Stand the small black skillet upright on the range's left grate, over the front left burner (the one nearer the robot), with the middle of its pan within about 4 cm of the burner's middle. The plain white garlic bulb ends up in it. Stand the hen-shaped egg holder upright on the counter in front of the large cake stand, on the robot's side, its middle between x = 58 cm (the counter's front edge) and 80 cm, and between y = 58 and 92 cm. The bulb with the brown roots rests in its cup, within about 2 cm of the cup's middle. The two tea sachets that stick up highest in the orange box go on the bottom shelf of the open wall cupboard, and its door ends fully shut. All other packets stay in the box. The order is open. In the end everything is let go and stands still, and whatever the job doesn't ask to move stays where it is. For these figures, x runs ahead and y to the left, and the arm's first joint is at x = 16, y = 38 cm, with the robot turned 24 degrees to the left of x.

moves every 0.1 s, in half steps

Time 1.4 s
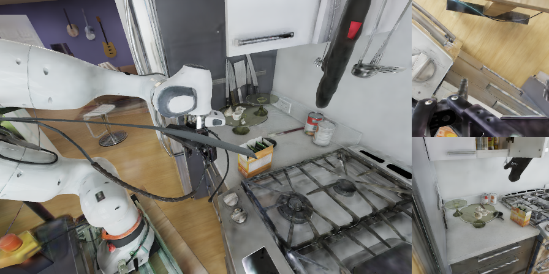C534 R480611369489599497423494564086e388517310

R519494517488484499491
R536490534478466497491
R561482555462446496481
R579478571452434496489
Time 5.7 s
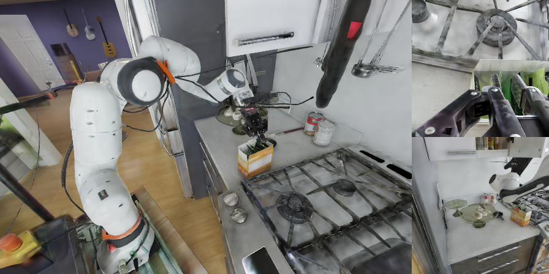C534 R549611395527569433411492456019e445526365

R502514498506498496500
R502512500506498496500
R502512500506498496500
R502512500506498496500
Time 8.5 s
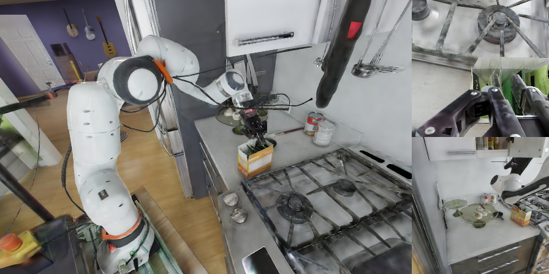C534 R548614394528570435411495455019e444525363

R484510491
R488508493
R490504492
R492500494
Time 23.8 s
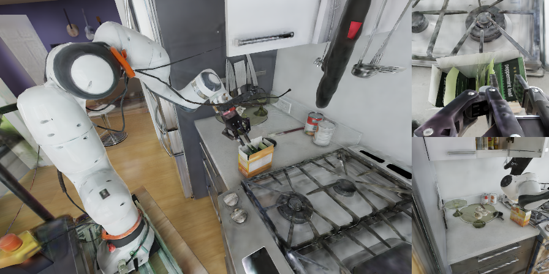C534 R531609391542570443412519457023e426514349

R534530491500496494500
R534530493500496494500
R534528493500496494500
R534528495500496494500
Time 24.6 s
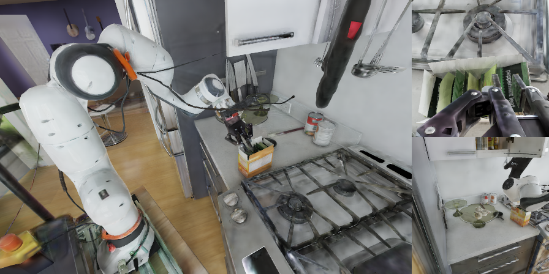C534 R533613387542570443411518457018e428514349

R526512507502496492500
R524510507500496492500
R524510507500498492500
R520510505500498494500
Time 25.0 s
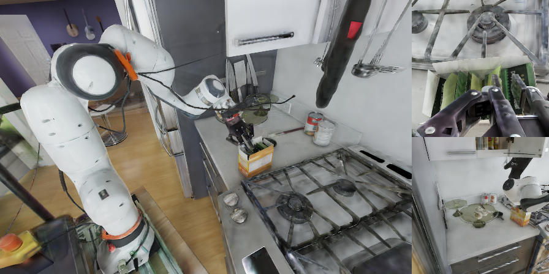C534 R535614388544570443412519456018e428515350

R514508505
R508504506
R504498506
R500496506
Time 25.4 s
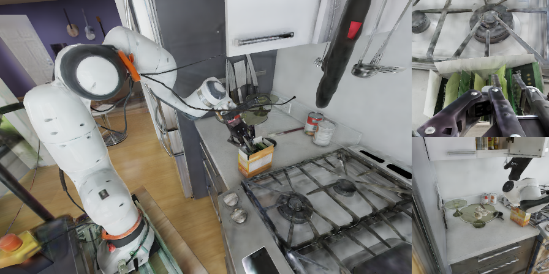C534 R536615388545569443413521455018e429515350

R500494504
R500494502
R500496500
hold
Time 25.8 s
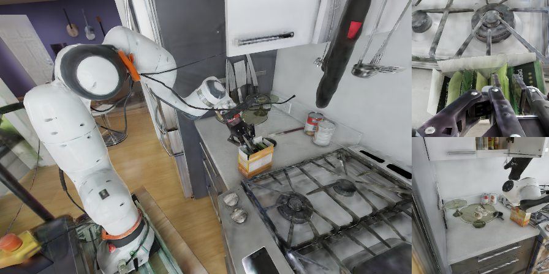C534 R536615389546569444413521455018e429515350

hold
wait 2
R498500498500500502481
R498500498500500502481
R498500498500500502484
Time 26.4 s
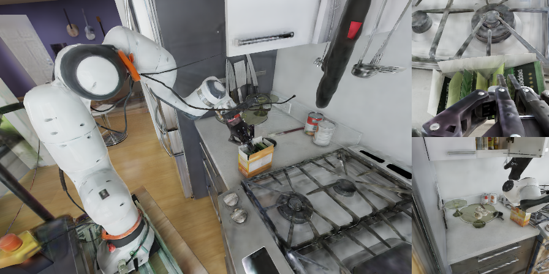C534 R537615388546569444413521455005e429515350

R498500498500500502494
hold
hold
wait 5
R494476498
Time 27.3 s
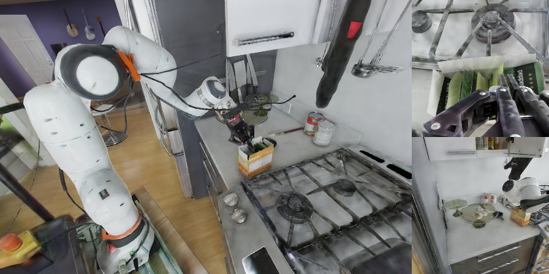C534 R537614388545569444413521455004e429515350

R490454496
R488432495
R484418493
R480412491
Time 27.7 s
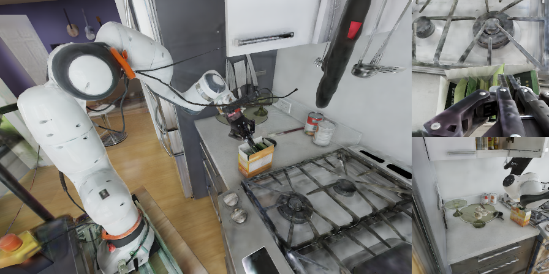C534 R536607388545569444413520455004e426514348

R478412491
R471414489506500490496
R468416489509500480496
R456414490522500459496
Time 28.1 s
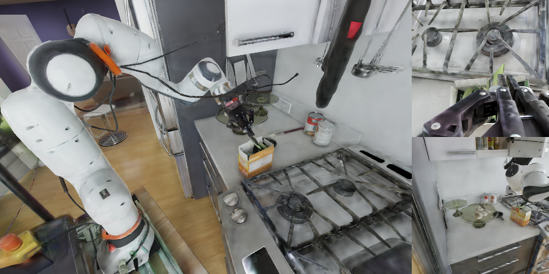C534 R535594387548569446414525456004e420512342

R443412486531500439496
R451410534539492438496
R460412582544484446496
R474416625542476460496
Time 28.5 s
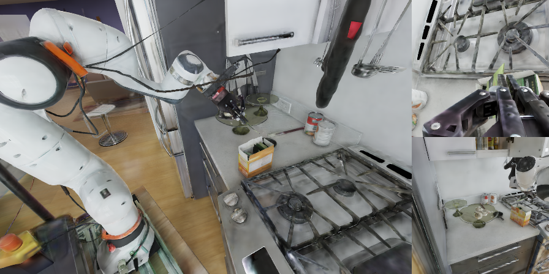C534 R529580394565564459424552461004e409511333

R489418649541476468496
R501422660539474472496
R509420668539476474496
R517410667539476474496
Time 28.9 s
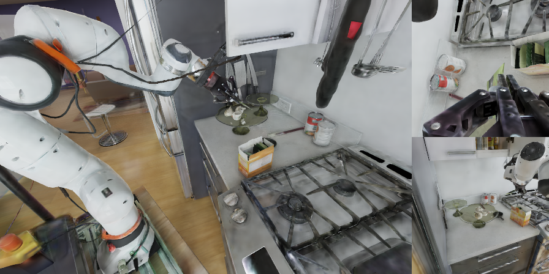C534 R527568415576561480436568463004e407511331

R523404667539476474496
R533386651539476476496
R538370634539476476496
R547350602537476478496
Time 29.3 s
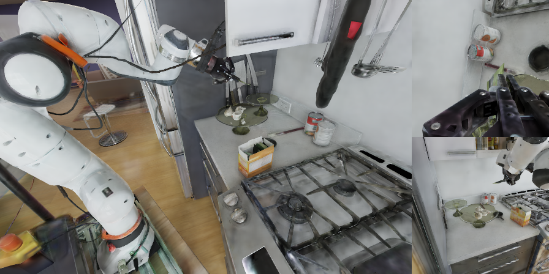C534 R529551435583555501447580470004e410511334

R551336576535478478496
R558328547531478481496
R559326529527478483496
R561328523525478487496
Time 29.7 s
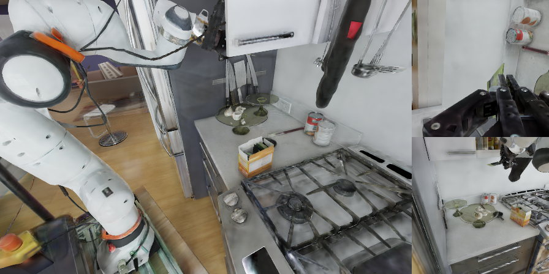C534 R536525440587546517458588479004e411511334

R563330521525478487496
R586348534521480487496
R610366549520482489496
R643410570514486491496
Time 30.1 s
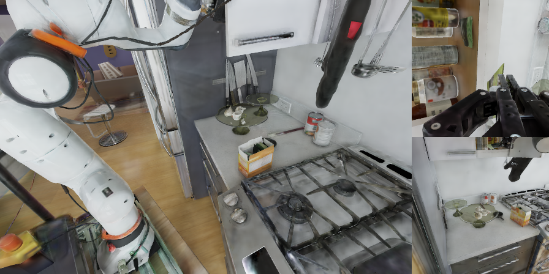C534 R547502440587539529463592486004e417511337

R668442587508490492496
R674472596504494494496
R675488598502496494496
R646494586502496492496
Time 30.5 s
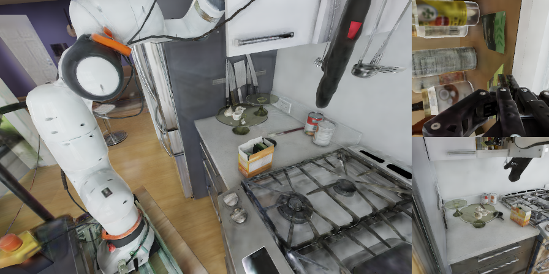C534 R568499449586539532463592487004e432516352

R621498569502498492496
R596502552502498492496
R580504541502498494496
R563504531
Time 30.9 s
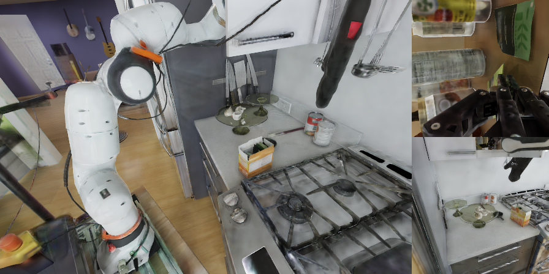C534 R581501456587538532465593486004e444524363

R553506526
R537502520
R525498515
R514496509
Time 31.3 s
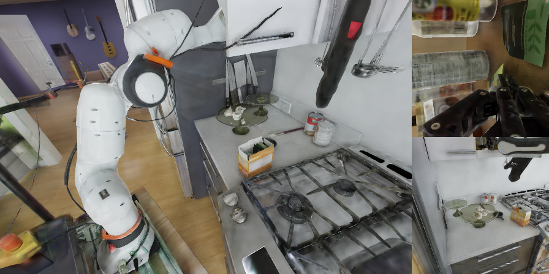C534 R586502458587536532466593486004e449529366

R510496506
R508498504
R506500504
R506502504
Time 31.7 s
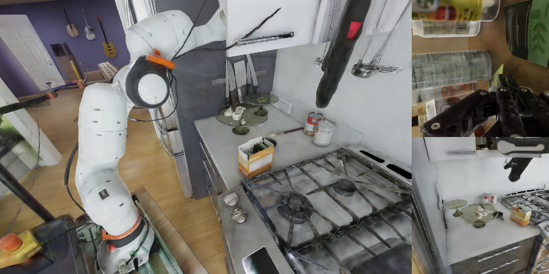C534 R587502458587536533466593487004e450530367

R504502504
hold
hold
hold
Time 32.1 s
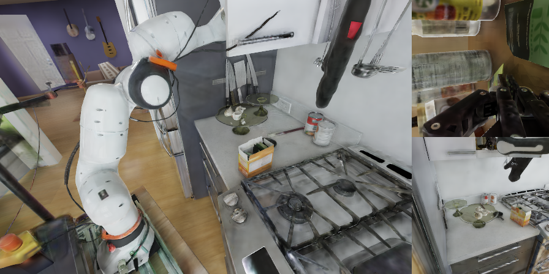C534 R587502459587536533466593487004e451531367

hold
hold
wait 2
R498500498500500500516
R498500498500500500516
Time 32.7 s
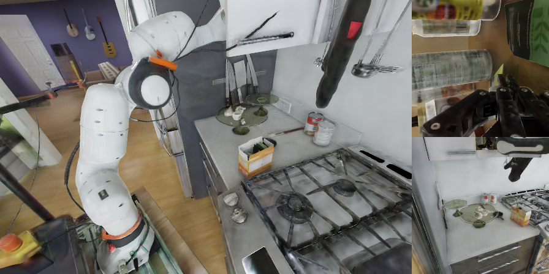C534 R587502459587536533466593487009e451531367

R498500498500500500515
R496500496500500500507
R465498486
R435496473
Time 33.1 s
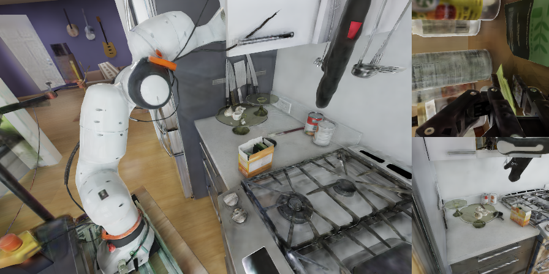C534 R586502459587536533466593487020e449529366

R400492460
R378492447
R365498436
R361506430
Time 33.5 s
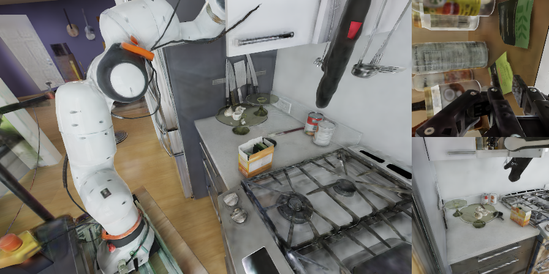C534 R572497455587536533467593485020e438520358

R350514419504500502496
R340518411
R330522403504500500493
R321524400
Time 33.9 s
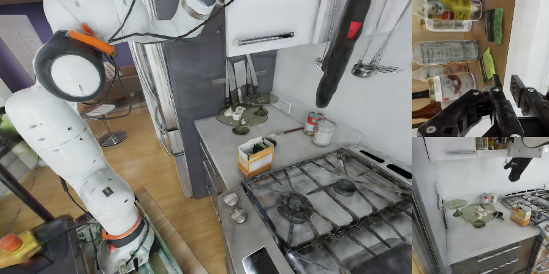C534 R553495445588536532467593486014e421513342

R315526398504500502492
R315528394
R319528390502502502493
R325528386
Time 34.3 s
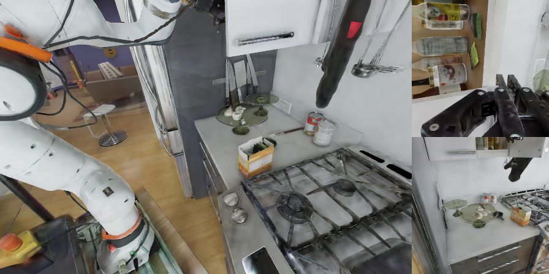C534 R528494433587536534467593486006e404512323

R342528371502498500494
R358528358504494500500
R391528339504488500500
R414530326502482500500
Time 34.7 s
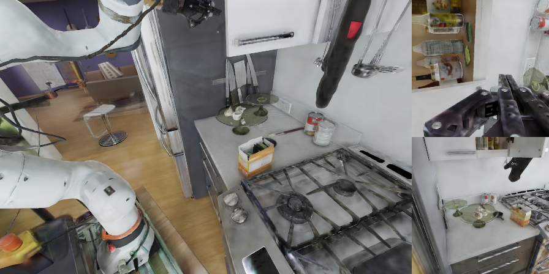C534 R509493414587535536469594486001e390520303

R448534318502474502500
R468536317502468502500
R503538336502464502498
R528538357502464502498
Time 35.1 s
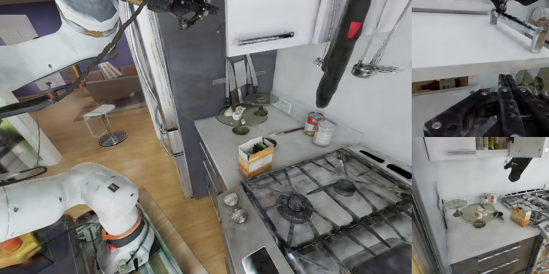C534 R507493386582534546472594482001e387533281

R562536419502470504498
R585530474502476504498
R591524524502484504498
R592510550502492500498
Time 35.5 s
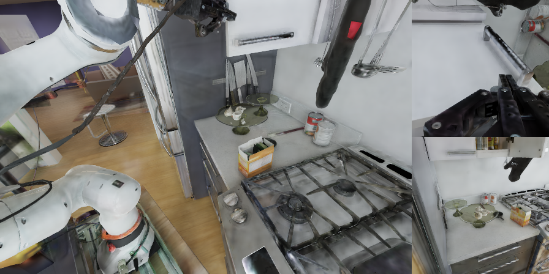C534 R517498377575535556472594479001e396540272

R580498552
R570494545
R551494532
R537494520
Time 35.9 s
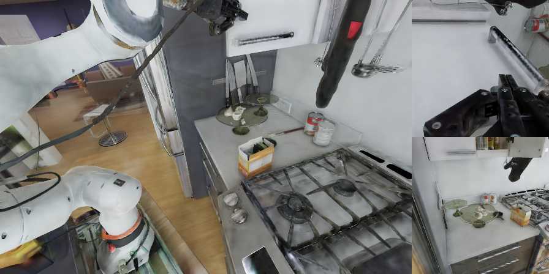C534 R524498382575535556472594479001e401535275

R527494513
R520496509
R518496509
R516500509
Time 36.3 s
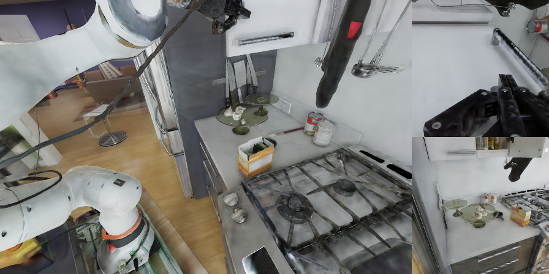C534 R526498382575534556472594480001e401534277

R510500510
R506500506
hold
hold
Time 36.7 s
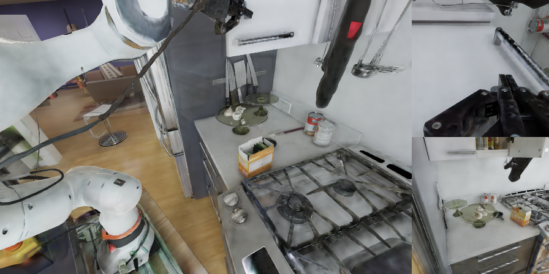C534 R527498384575534556473594480001e402533277

hold
hold
hold
hold
R491502520
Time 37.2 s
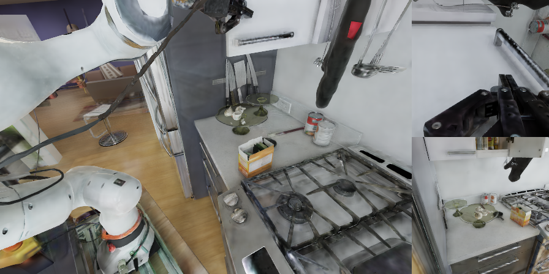C534 R527497384576534556473594480001e402533278

R484502543
R477502571
R474504591
R475504615
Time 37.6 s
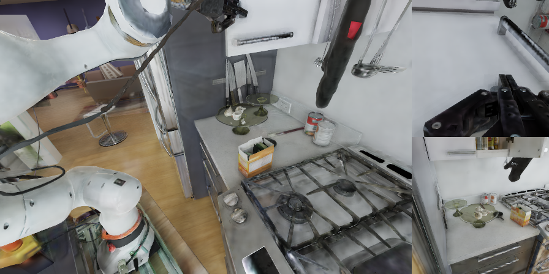C534 R524497391575533557474594479001e403530281

R476506635
R487506651
R499504658
R517502657
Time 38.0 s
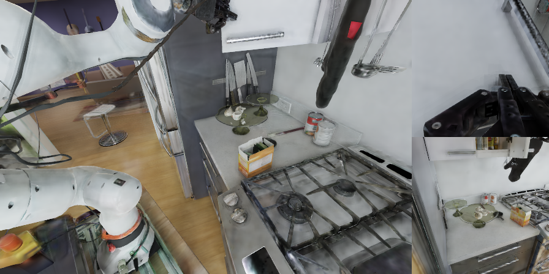C534 R521498412574534558474594479001e405523291

R531498653
R547496648
R558494646
R570494643
